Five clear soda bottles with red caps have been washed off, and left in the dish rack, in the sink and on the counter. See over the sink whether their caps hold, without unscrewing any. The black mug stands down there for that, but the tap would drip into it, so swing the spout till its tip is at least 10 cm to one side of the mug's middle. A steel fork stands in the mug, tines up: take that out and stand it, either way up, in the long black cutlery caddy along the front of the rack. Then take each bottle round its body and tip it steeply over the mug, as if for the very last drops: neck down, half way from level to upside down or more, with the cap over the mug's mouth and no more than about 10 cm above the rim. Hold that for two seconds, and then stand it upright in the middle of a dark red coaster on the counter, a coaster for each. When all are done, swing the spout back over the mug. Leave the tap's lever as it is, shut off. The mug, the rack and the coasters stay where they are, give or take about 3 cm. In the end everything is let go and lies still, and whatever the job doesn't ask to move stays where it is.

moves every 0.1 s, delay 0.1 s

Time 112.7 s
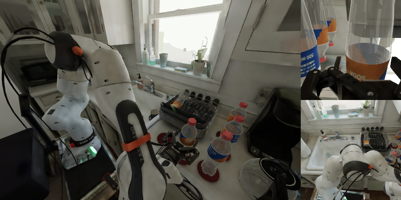C532 R545600335573487567432499573084e448516348

R496501497
R493502494
R485505487
R477507482
R463509471498501502500
R453510461497502504500
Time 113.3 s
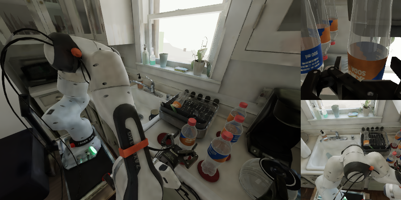C532 R541601330573487567433500574084e447516346

R454497464494505509500
R461483471491508512500
R477466489490510513500
R490454504491511513500
R500443518494510511500
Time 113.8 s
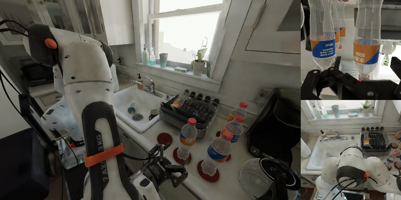C532 R531600316579505561439502579084e435510345

R503440525496509510500
R506437530497507509500
R508436532496505509500
R510440535496502509500
R512446535495500509500
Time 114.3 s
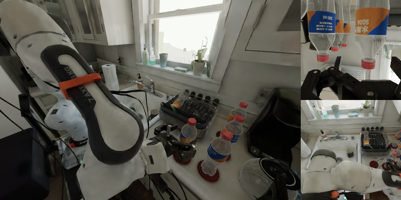C532 R538578326582518554444503583084e405499347

R512458533495498509500
R514468530494498509500
R516478530494497510500
R517484532494496511500
R519490539492495513500
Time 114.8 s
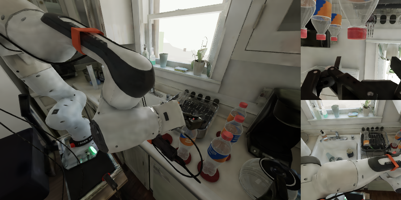C532 R543565340576529558439504579084e395499348

R521493545491494514500
R522500556489492517500
R523506564488491519500
R521516570486491522500
R519523572484491522500
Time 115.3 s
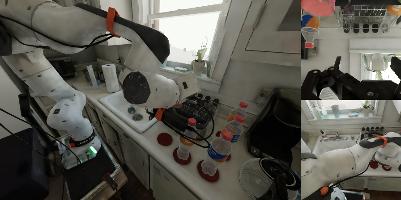C532 R548565363559549564426500568084e400498352

R515530572482493523500
R512534570482494522500
R508538567481497521500
R506539564480498521500
R503542559478501519500
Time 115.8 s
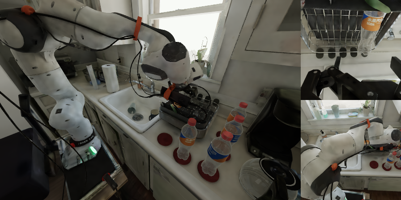C532 R548578392532576556419491558084e412499359

R502542557477502518500
R503544548478505516500
R504545541479506514500
R508543527482507510500
R512541517484507507500
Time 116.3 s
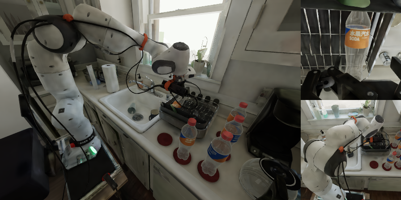C532 R546596412514593533422490561084e423502368

R513531508489507504500
R513522504492506502500
R511509501495505500500
R509500501496504499500
R508495501498504498500
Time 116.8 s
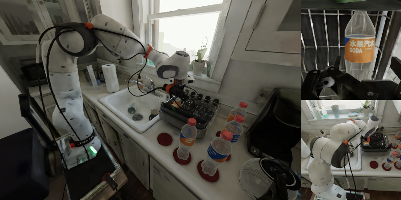C532 R547607414510597523424492565084e431506372

R506493502498503498500
R505494502498503498500
R505494502498503498500
R504495502499502498500
R503497501
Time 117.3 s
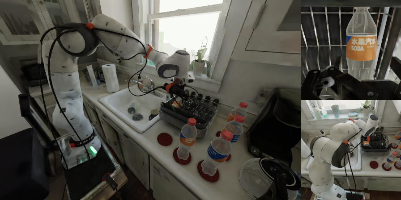C532 R548606414511597522425493566084e431506373

R502499499
R502500498
R501500498
hold
hold
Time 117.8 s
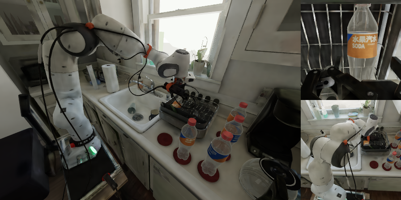C532 R549605414512597522426494567084e431506373

hold
R498501500
R498501500
R498501500
R498501499
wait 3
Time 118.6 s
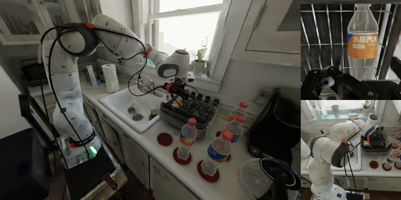C532 R549606414512597522426495567084e431506373

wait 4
R499506501500499501492
R499514502500499501492
R500530504500498502494
R502543507500497502500
R506546511501497502500
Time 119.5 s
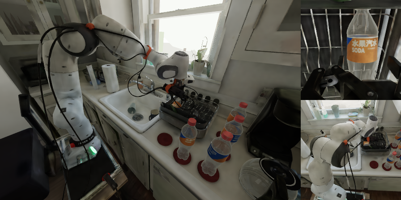C532 R548610413511597521425494566076e432507374

R508545513
R509535512
R509526510
R508515508
R508507507
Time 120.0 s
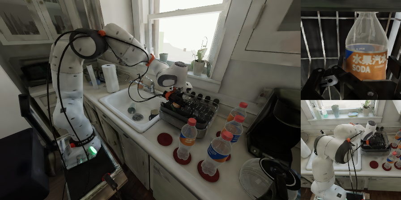C532 R548622416510597520424494565076e437510377

R507503506502500500460
R507502506502500500460
R507502506502500500460
R506503506502500500460
R506503506502500500460
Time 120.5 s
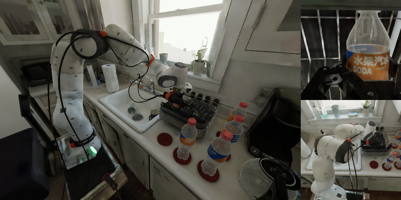C532 R549622416510597521425494565065e437510377

R505503505501500501460
R504504504
R503504504
R502504502
R501505502
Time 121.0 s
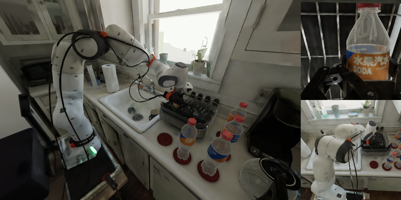C532 R550622417511597522425493565065e438510377

R501500502
R502496502
R503486503
R503476503
R504460506500498499490
R505447507500496496490
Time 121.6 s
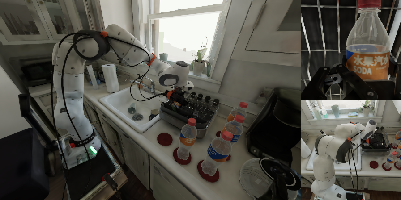C532 R552618419512597523424494564065e437510377

R499444524501490492490
R490446539502484489490
R478451546504481490490
R472456546505482490490
R470463538507485491490
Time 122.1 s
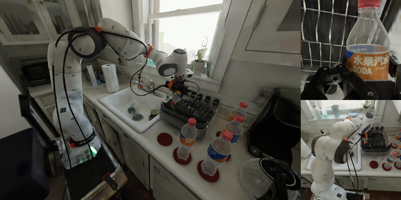C532 R552601435518593531414500550065e433508377

R469468530509488493490
R466477523509491495490
R465483521510492496490
R462491522510493496490
R460497525511493497490
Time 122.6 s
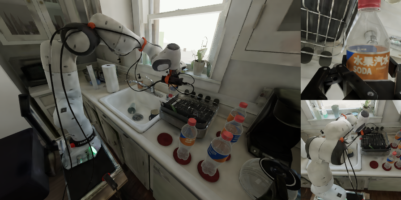C532 R545593450519587546408500539065e428505376

R457508528512494497490
R455516530513495498490
R454529529513496499490
R455537528512497499490
R459547523510499500490
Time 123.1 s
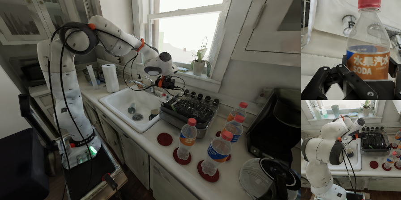C532 R532600465516576563405494532065e426505378

R463554520508500500490
R470559512506501501490
R475561507505502501490
R482554500503502501490
R487546497502502501490
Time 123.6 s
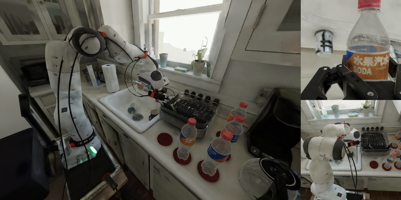C532 R522620472517570570406490533065e429507382

R488536496502501503490
R487540493502501506490
R486540492501501508490
R486540492500500509490
R485540492500500510490
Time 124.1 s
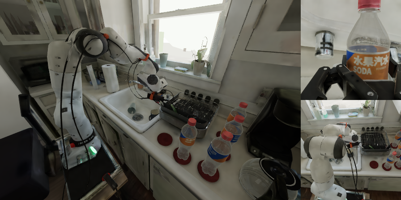C532 R522621473523566571406496534065e430508383

R485540492500500510490
R485540492500500510490
R485540492500500510490
R485540492500500510490
R485540492500500510490
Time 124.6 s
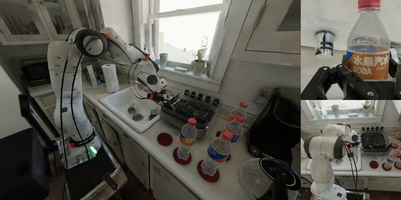C532 R522621473523566571406496534065e430508383

R485540492500501510490
R485540492500501511490
R485540492500501511490
R486540492500501511490
R486540492500501511490
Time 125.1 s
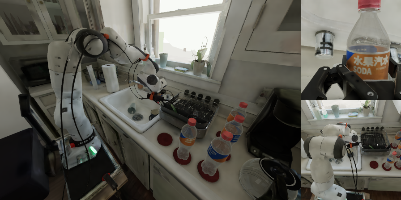C532 R522621473523566571406496534065e430508384

R486540492500501511490
R486540492500501511490
R486540492500501511490
R486540492500501511490
R486540492500501511490
R486540492500501511490
R486540492500501511490
R486540492500501511490
R486540492500501511490
R486540492500501511490
R486540491500501511490
R486540491500501511490
R486540492500501511490
R486540492500501511490
R486540492500501511490
R493517495500500505490
R501494499500500500490
R500493499499503500490
R499492498498505499490
R496493497496510499490
R493494498495513499490
R490498497495515499490
R489501496495516499490
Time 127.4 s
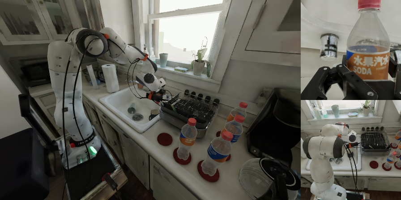C532 R522622472532569564410500544065e429508385

R490507495495514498490
R494512495495512498490
R499514497497508498490
R504515499498506497490
R508511499499503497490
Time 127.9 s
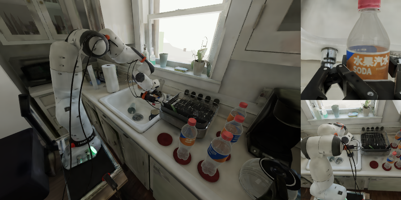C532 R517628470541573555419502558065e429510389

R509507500499501497490
R509500501
R507495502
R506491503
R505490502
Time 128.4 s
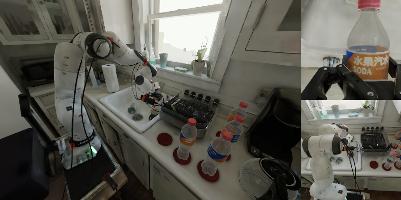C532 R518633469542573553419504559065e430512392

R505490502
R505490501
R504491501
R502493501
R500495500
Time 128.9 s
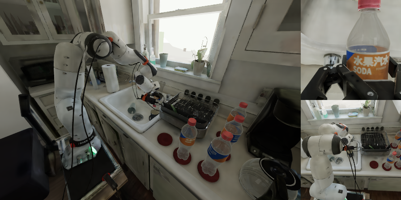C532 R519631470544572553419505559065e430512392

R499496499
R498497499
R498498499
R498499499
R497500498
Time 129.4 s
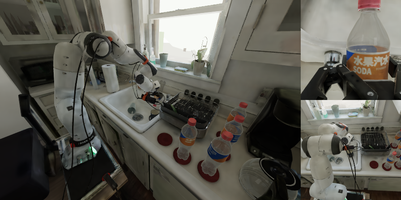C532 R520630470544572554419505559065e430511392

R497501498
R497501498
R497501499
hold
hold
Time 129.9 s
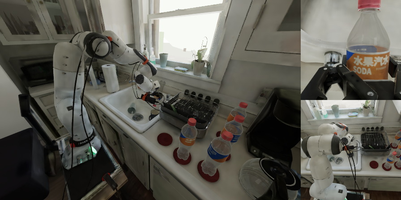C532 R519630470544572553419505559065e429511392

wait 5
R500498502502501501490
R499497502503502502490
R496491504507506506490
R493486505511509509490
R491477505517513513490
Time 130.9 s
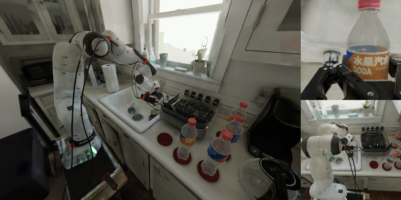C532 R518629471543571555421502561065e429510391

R491470503521515516490
R495463496524517518490
R498459490526518520490
R501456482527518521490
R503454478527517521490
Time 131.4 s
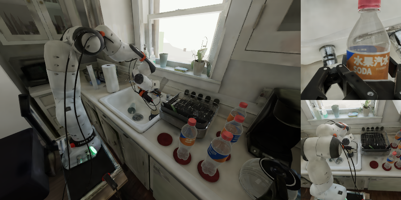C532 R517617471542562566438466571065e423506383

R504452472527516522490
R505451468527515522490
R505449463528514522490
R506448459528513523490
R506448454527513523490
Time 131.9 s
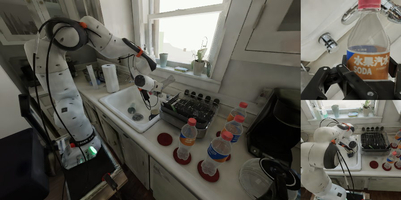C532 R520599461541547578464430561065e413500372

R506447451527512524490
R505448447527512524490
R504449444527511524490
R503453439526511524490
R503457436526511525490
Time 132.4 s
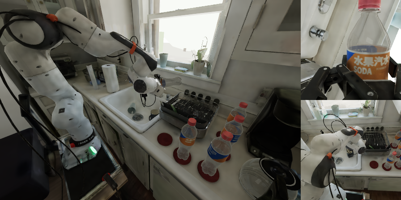C532 R523581442542530586494407535065e402498361

R502462432526512525490
R502466430526512525490
R501471427527512525490
R500475426527512526490
R500480425527512526490
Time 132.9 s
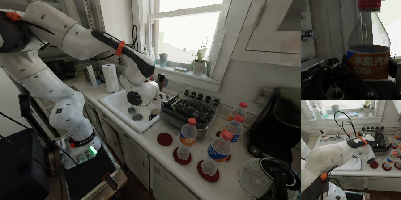C532 R523569417548513587526403501065e392498354

R500483425527512526490
R500488426527511527490
R500492427527511527490
R502499430528511528490
R504504432528511528490
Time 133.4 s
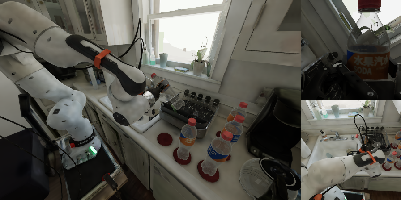C532 R521566392557500582551422464065e386499349

R507511436529510529490
R510517438530509529490
R514525442531508529490
R517533444531507530490
R521542450529507528490
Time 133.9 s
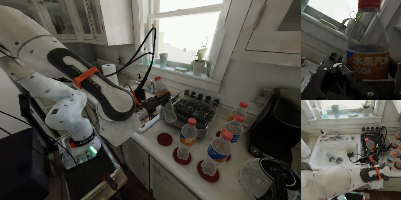C532 R520570373566489574567463435065e390499347

R523549455528507527490
R522553466521505522490
R519557474514504517490
R517553481507502512490
R517548484504502508490
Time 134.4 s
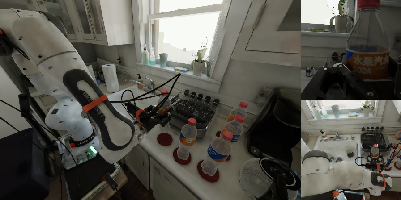C532 R521585365572486568569497427065e407499349

R517539484501502505490
R517533484499502503490
R517527484497502502490
R516523484497502502490
R516518485497502501490
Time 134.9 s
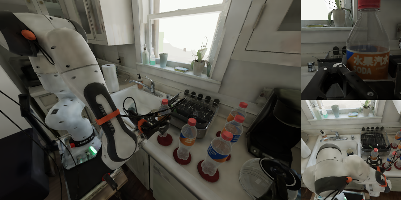C532 R522595365572486568569502427065e420502351

R515515485497502501490
R514513486497502501490
R514511486497502501490
R514510486497502501490
R514509486497502501490
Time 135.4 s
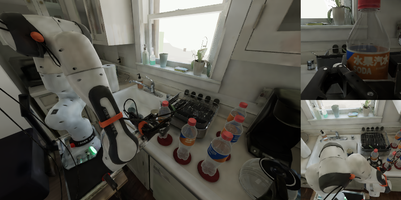C532 R522597365572486568569502427065e424503351

R513508486497502501490
R513508487497502501490
R512508488498501501490
R508507492
R505505496
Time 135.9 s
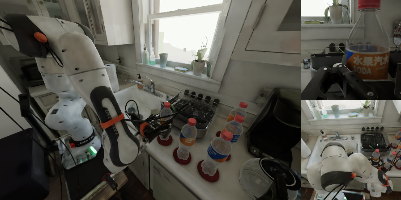C532 R525598361573488567567501426065e426503352

R502502500
R500499502
R499498502
R499498502
R498498501
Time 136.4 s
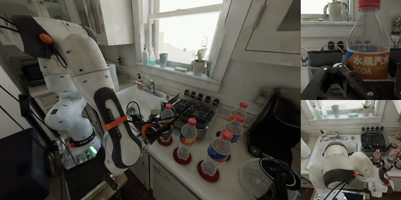C532 R526599361573488567568501427065e428504352

R498498500
R498498500
R498498500
R498498500
R498498500
R498499500
R498499500
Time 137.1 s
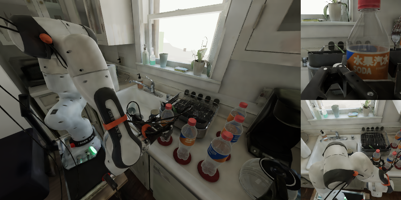C532 R525599361573488567568502427065e428504352

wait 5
R500501500
R500503500
R500504500499500500520
R500504500499500500520
R501503500499500500520
R501503500499500500513
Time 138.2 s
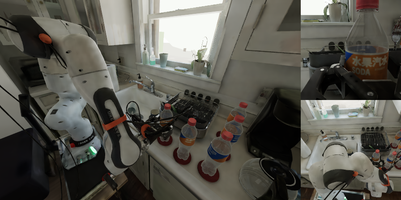C532 R525599362573488567568502427076e428504352

R501503500
R501503500
R501503500
R501503500
R501503500
R501503500
R501503500
R501503500
R498504497
R495505495
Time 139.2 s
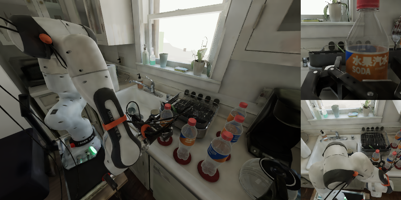C532 R525600361573488567568501426084e428504351

R487506488498500500500
R480507482
R469506472498500500500
R461505465
R455503468498498501467
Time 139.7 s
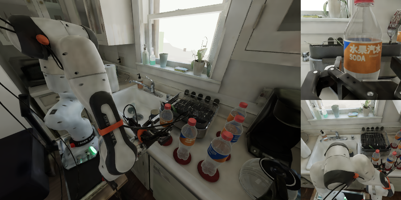C532 R519603354574491567567500426084e428504349

R453501474497496501467
R454497490495490500470
R456493505493486499480
R459489523490480498490
R461487535488475497500
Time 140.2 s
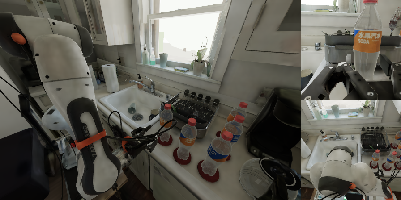C532 R503605350566497575575496434051e423503346

R465487546484471496500
R469488553482469495500
R476488561479467494500
R479488565478465494500
R482488567477465493500
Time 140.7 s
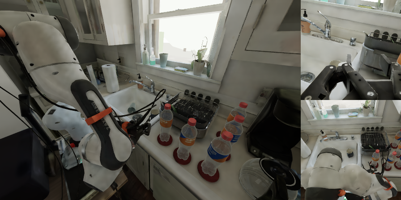C532 R490602370532509594594482470051e411500347

R485487567477466494500
R487487566476467494500
R489487566475469493500
R490487566475470492500
R490487566475471491500
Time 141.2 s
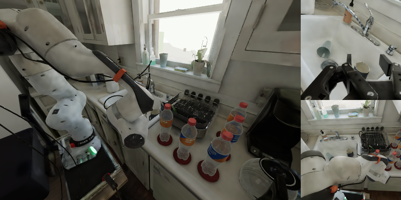C532 R484598397492533594594470519051e401498351

R491487567474472490500
R492488567474473489500
R492488568474474488500
R492489569475475487500
R492489570475476485500
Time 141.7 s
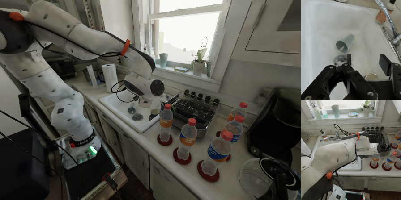C532 R479594424466561572574471560051e398498355

R492490572476476484500
R492491574477477482500
R493492576478478482500
R492493577479479480500
R491493578480479479500
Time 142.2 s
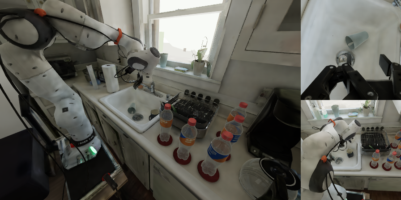C532 R471591451463584539544479587051e400498363

R490494579482480478500
R489493581484480478500
R488493581486481477500
R487493582488482476500
R486494578490483477500
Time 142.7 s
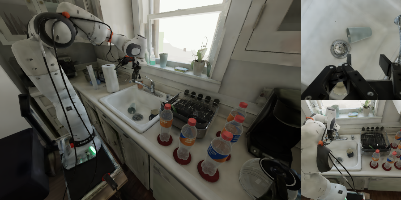C532 R463589478482598511513491599051e406500374

R486494574492485478500
R489495564494488481500
R492495555496490483500
R496495541498493488500
R498495531499496491500
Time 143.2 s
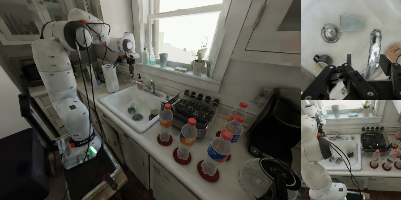C532 R456588498504600501493499600051e411503385

R501495520499499494500
R502495513500500496500
R502495508
R501495506
R501495505
